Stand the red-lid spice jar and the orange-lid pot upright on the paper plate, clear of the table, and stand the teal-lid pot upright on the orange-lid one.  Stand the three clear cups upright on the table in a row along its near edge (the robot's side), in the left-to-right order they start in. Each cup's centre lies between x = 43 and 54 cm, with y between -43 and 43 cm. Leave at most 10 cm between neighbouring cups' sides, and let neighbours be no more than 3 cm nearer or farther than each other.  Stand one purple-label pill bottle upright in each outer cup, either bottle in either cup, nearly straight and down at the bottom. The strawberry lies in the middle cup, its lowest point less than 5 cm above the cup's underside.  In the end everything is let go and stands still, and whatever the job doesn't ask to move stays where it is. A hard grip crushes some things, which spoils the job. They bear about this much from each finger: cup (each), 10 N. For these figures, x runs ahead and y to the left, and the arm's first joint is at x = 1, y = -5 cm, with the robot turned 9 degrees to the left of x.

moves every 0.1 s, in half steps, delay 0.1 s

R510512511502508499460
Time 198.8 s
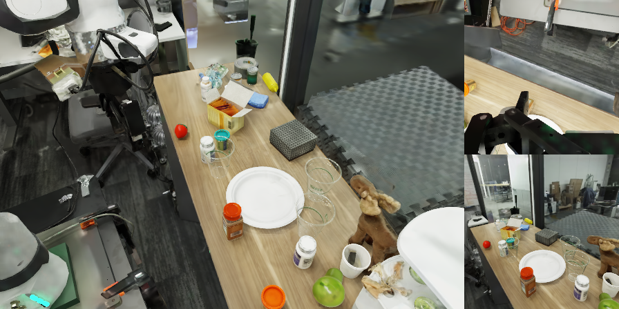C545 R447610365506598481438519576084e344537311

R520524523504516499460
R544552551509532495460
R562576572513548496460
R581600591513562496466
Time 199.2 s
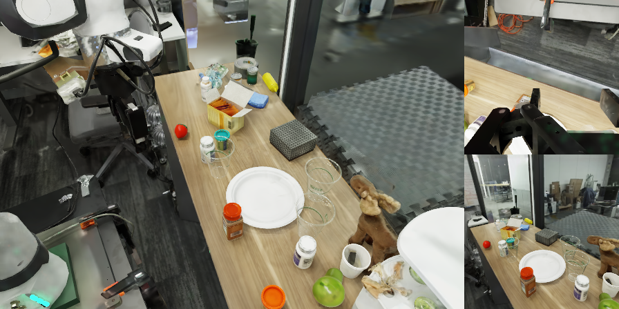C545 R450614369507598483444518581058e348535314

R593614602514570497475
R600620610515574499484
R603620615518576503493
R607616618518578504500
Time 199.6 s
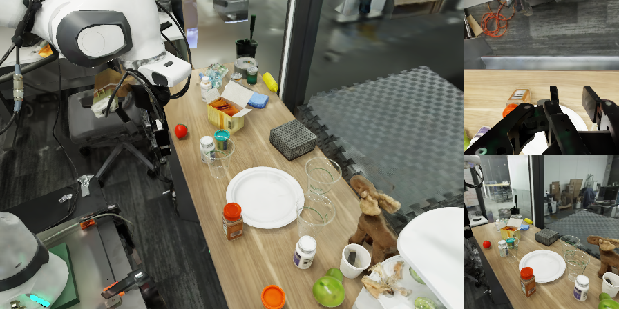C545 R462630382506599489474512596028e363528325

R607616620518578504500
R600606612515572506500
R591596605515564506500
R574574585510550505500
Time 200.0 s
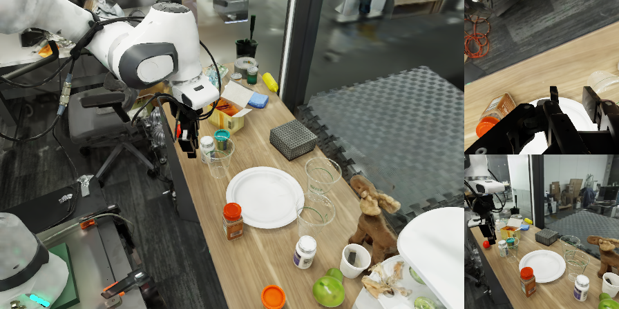C545 R475646397502600496510504599028e387526337

R564556565508540504500
R545530540504524501500
R531512523502514499500
R521500512499508498500
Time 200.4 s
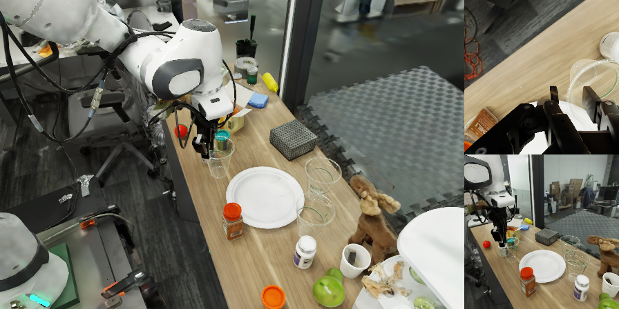C545 R482655406499600500528500596028e402529343

R515494506499506498500
R512494504
R509496503
R507498502
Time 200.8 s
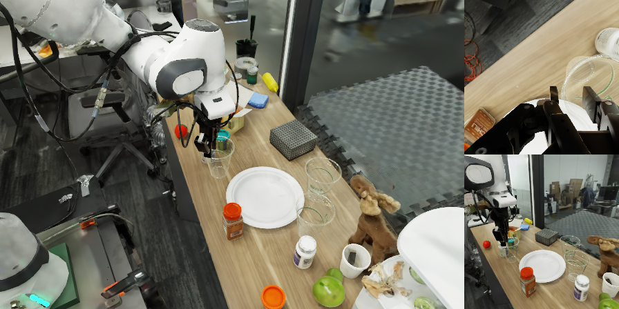C545 R483655407499600501530500595028e403529343

R504500501
hold
hold
hold
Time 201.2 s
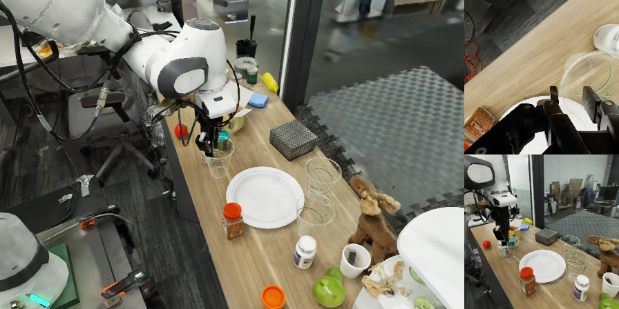C545 R484655408500600500531500595028e404529344

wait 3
R499516498
R503534497
R503566497
R508590497
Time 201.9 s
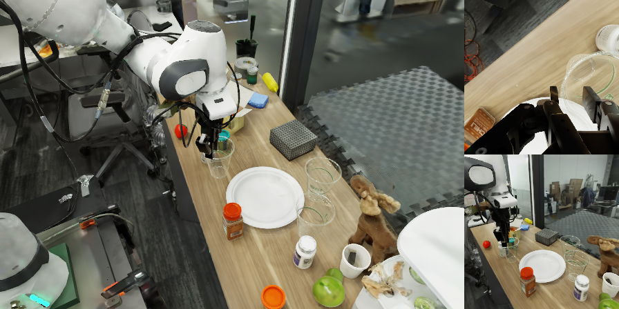C545 R484657407499600499531501595028e406530344

R506592500
R506584500
R504554501
R504528501
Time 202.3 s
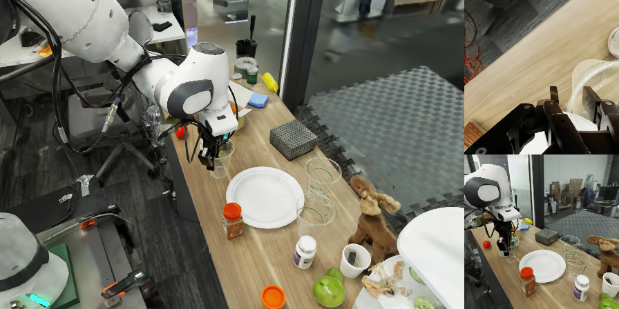C545 R484669407498600499531502595028e413533346

R504508501
R504500501503500495500
hold
hold
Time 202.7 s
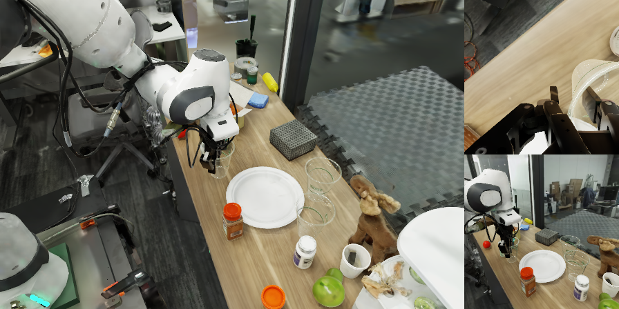C545 R485672407499600500531501595028e415534347

R495500497
R495498497
R495498497
R497496497
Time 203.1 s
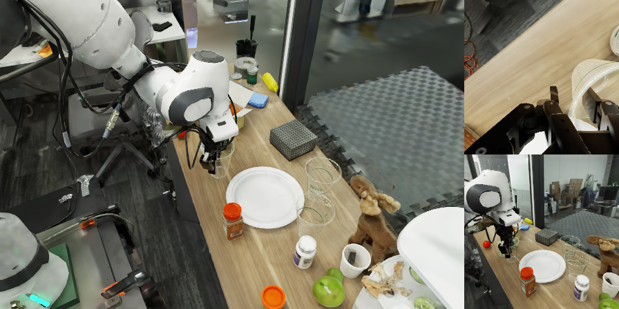C545 R485672407499600500531500595028e415534347

R499496496
R499496498
hold
hold
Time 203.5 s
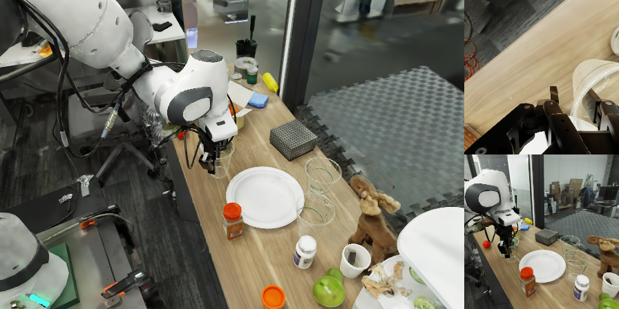C545 R485672407500600500531500595028e414534347

hold
hold
R500502500500500500486
R500500500500500500486
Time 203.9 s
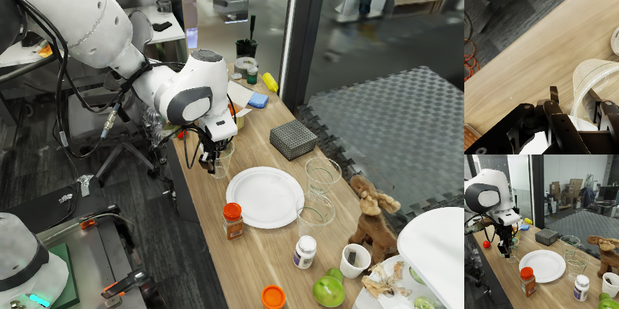C545 R485672407500600500531500595026e414533347

R494500487500502500489
R486498475500504500500
R470494449500516500500
R455490428500526500500
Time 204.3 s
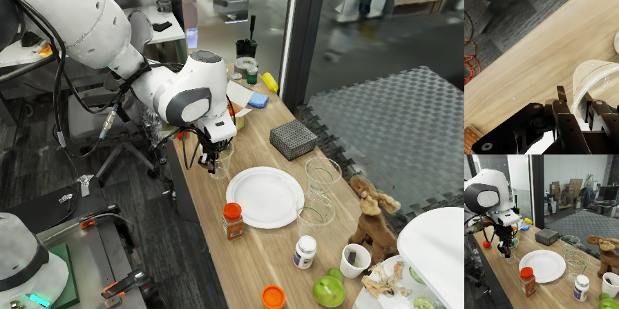C545 R484672405500600499532501595014e413533346

R447488416502528499500
R444484413502524499500
R453484427504516499500
R463484440504510499500
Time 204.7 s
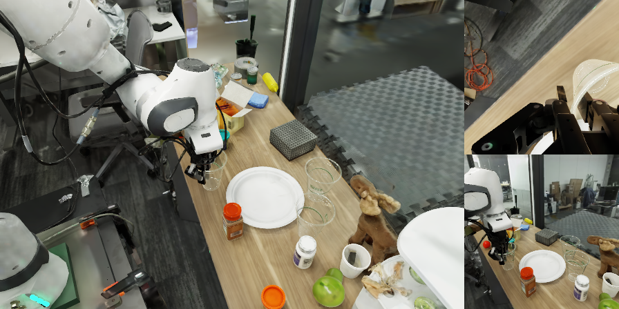C545 R477671394499600499543502590014e406530343

R477488463504506499500
R489492480
R497494491
R501498496
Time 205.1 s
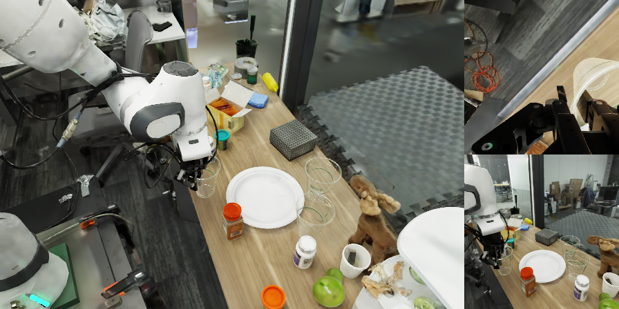C545 R473670389500600499546501589014e399528340

hold
hold
hold
hold
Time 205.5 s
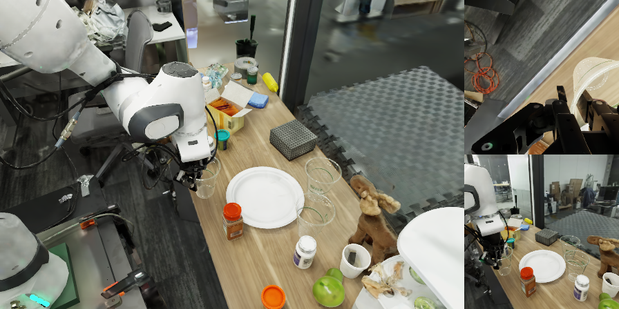C545 R473669388500600500547500588014e399528340

hold
hold
R499500504
hold
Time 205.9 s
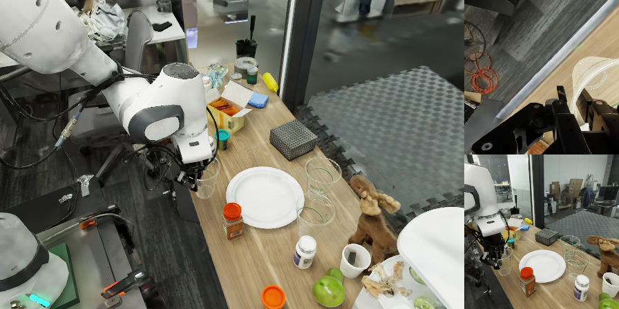C545 R474669388500600500546500589014e399528340

hold
hold
hold
R502500499500500500514
R500498500500500500514
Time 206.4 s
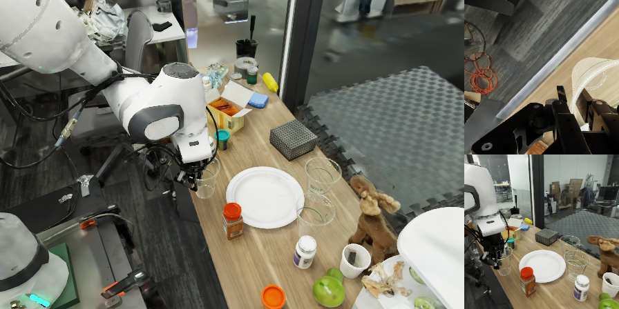C545 R474669388500600500546500589015e399528340

R500482500500500500512
R500464500
R503426495498498501500
R503392489497496503500
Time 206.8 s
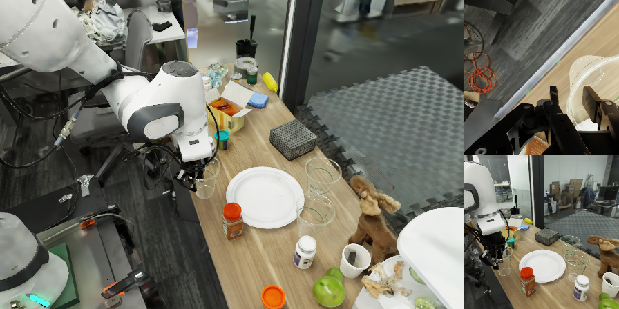C545 R474667388501600501546499589028e397527339

R523380455496484506500
R542380423496476508500
R563414386497466509500
R577450365496460514500
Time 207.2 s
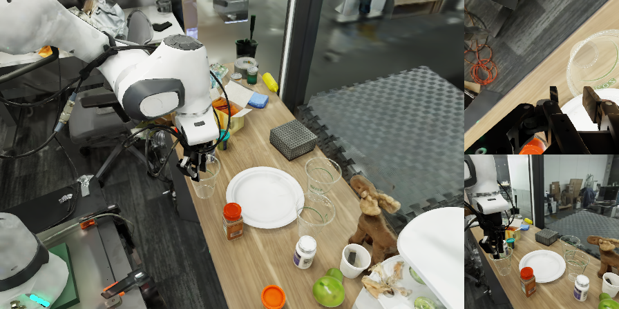C545 R479652382500600500539500592028e388526336

R583488357497456516500
R589514355496452518500
R594534357494452519500
R597546360494450519500
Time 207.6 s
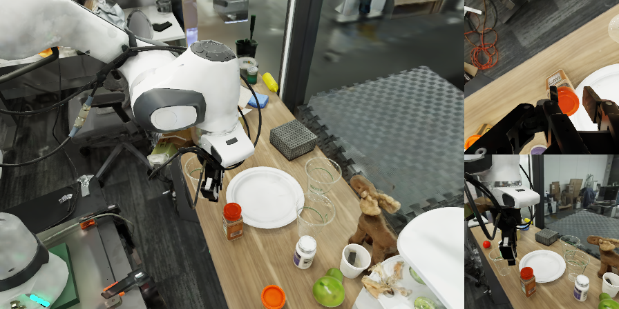C545 R490647361496600500518500598028e391526333

R598556362494452519500
R600560362494452519500
R598564362494452519500
R598566362496452518500
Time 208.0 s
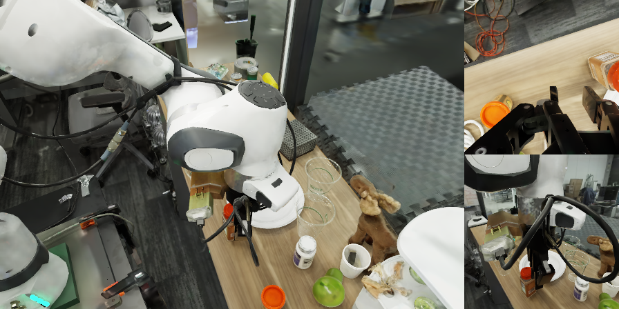C545 R503654341491600499494501600028e405529331

R589562376496458518500
R581558387495462516500
R566548413494470515500
R552538434494476513500
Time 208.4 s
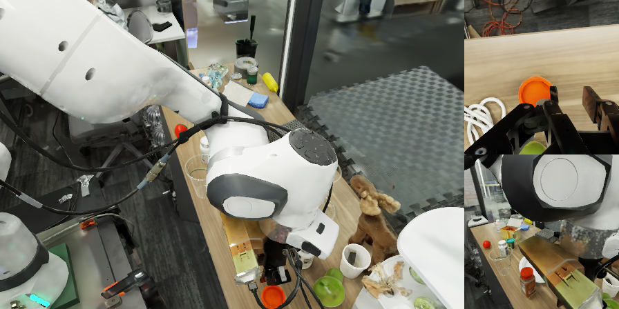C545 R515662323487599497474499597028e420535329

R533524460493484511500
R519512475494490508500
R509504482494494508500
R504500486494496506500
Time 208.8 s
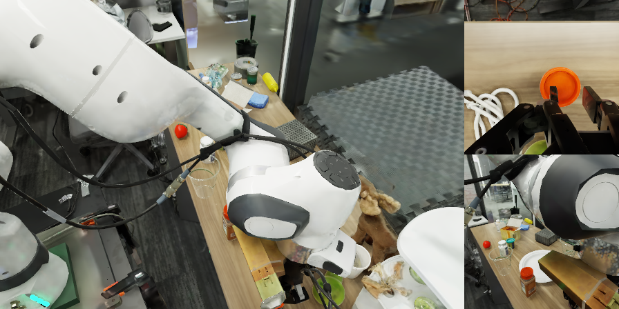C545 R519666318485599497467498594028e427539328

R503500484494498506500
R501502485494498506500
R502504487494500506500
R504504492495500504500
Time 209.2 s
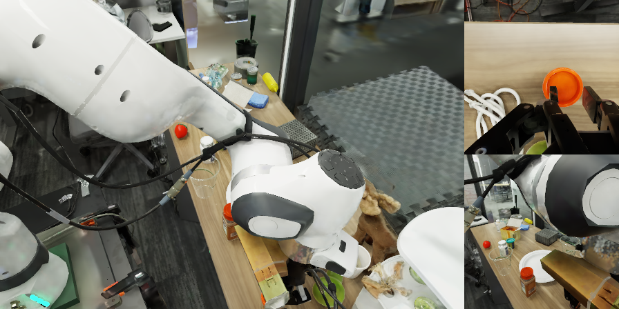C545 R519665317483598495466499594028e428539328

R503504497
hold
hold
R499498504
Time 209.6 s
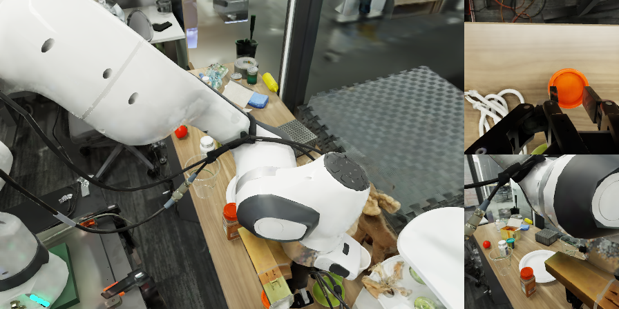C545 R520666316482598494465500594028e429540328

R499496503
R498498501
hold
hold
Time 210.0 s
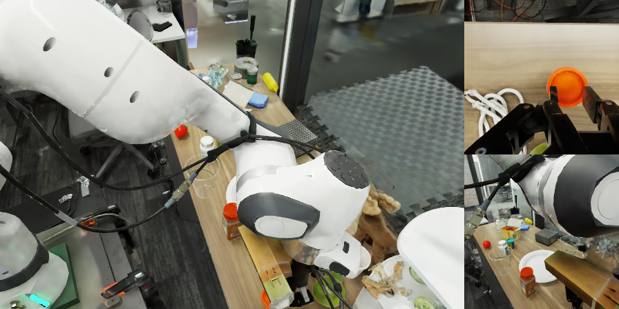C545 R520666316482598493465500594028e429540328

hold
hold
hold
R494510502500500500540
R493520504500500500540
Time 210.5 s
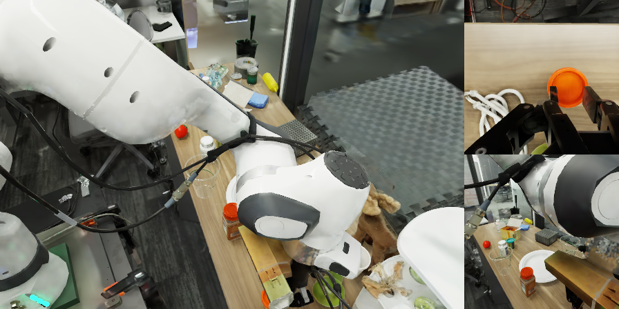C545 R520666316482598493466500594030e429540328

R491534505500500500540
R495544504500500500535
R499552503501500497527
R505554503501500496518
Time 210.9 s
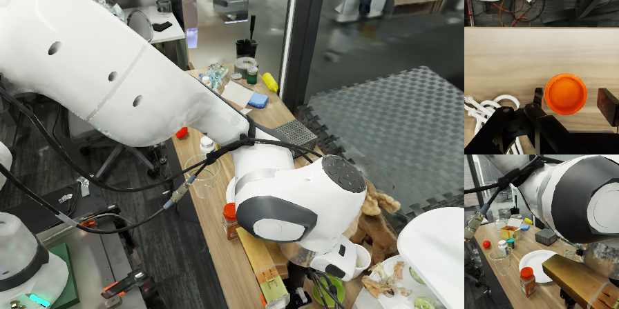C545 R518669316480598493466500594061e430541329

R507554502501500496509
R507552502
R509538501
R509526501
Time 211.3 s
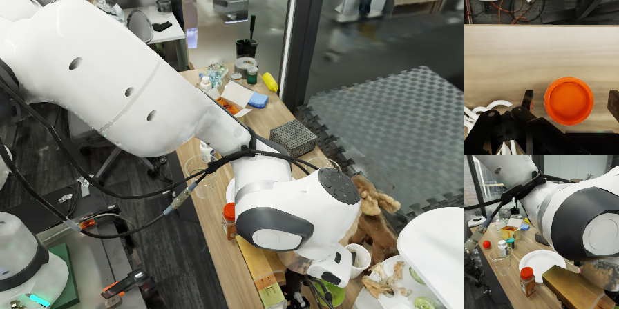C545 R518675316480598493466500594075e433543329

R509516501
R509510501
R509508501
R504508501
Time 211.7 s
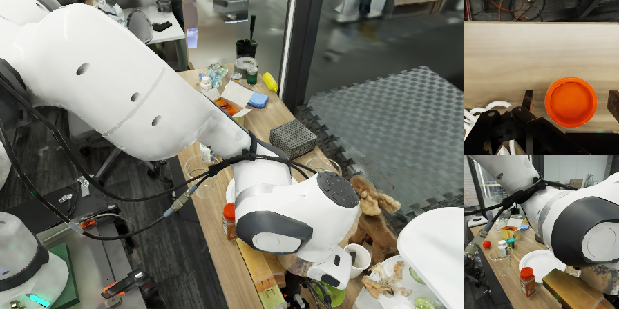C545 R519677316480598493466500594075e434543329

R503508501
R500506500
hold
hold
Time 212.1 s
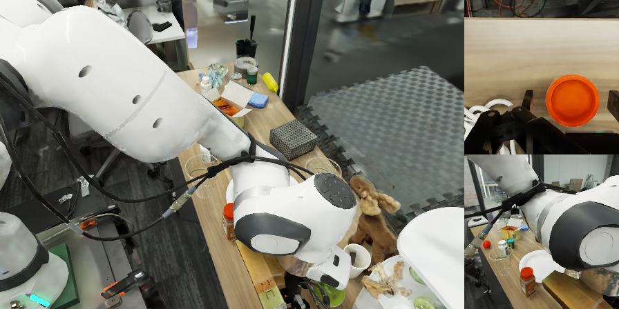C545 R519678317482598493466500594075e434544329

hold
hold
R500498500502500499460
R501498502502500499460
R499498503502500499460
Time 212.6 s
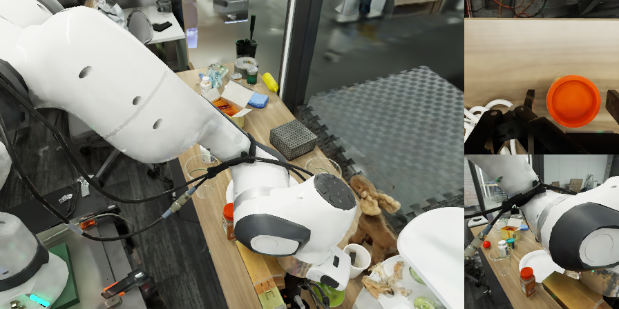C545 R519678316482598493466500594067e434544329

R499498504502500499460
R499482515502500499460
R500466525502500499460
R500446565500500500460
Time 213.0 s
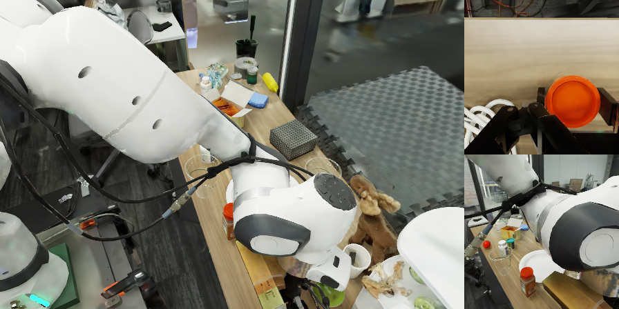C545 R519678317482598493466500594052e434543329

R500430601501500502460
R497424642
R496424668
R498436678
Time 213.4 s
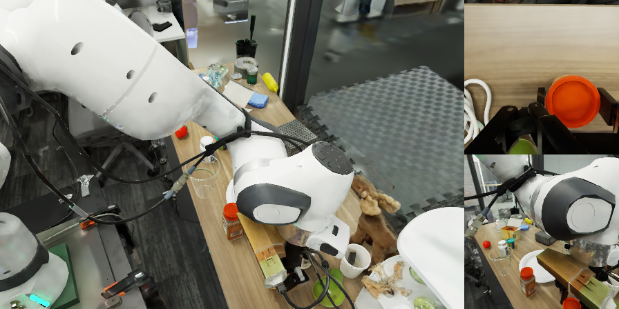C545 R521671331484598494466500594052e431541332

R500446677
R501460675
R504468671
R507484673497502505490
